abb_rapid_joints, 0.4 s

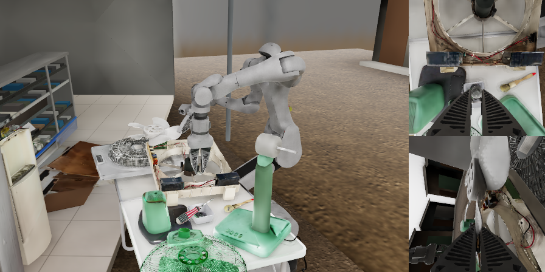R joints -100 -25 20 -137 126 -41 -37, 451 -108 219, 70 63 -33, -12 -36 -93, 5. L joints -61 60 143 -102 -29 22 -67, 495 322 195, 0 -7 -100, -100 9 -1, 22. Camera 971 1685 873, -32 -88 -34, -94 34 0
T_ROB_R: MoveAbsJ [-100.5,-24.7,20.5,-136.9,126.2,-41.1,-36.7], vmax, fine, tool0;
T_ROB_R: g_MoveTo 5.3;
T_ROB_L: MoveAbsJ [-60.5,59.6,143.0,-101.6,-29.5,22.2,-66.6], vmax, fine, tool0;
T_ROB_L: g_MoveTo 21.9;

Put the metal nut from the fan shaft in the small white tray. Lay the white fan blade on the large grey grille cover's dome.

T_ROB_R: MoveAbsJ [-98.2,-25.4,22.9,-131.8,127.4,-42.1,-34.1], vmax, fine, tool0;
T_ROB_R: g_MoveTo 0.0;
T_ROB_L: MoveAbsJ [-58.8,58.5,143.9,-99.4,-29.6,22.2,-65.0], vmax, fine, tool0;
T_ROB_L: g_MoveTo 10.5;
